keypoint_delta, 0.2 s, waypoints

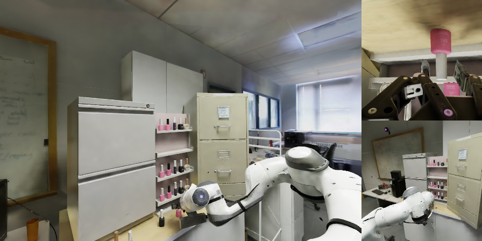R -16 510 879, -28 56 78, -94 0 -33, 43. Camera 573, 0 -1 100, 100 1 0

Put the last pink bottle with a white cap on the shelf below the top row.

R499503500462500487538501514
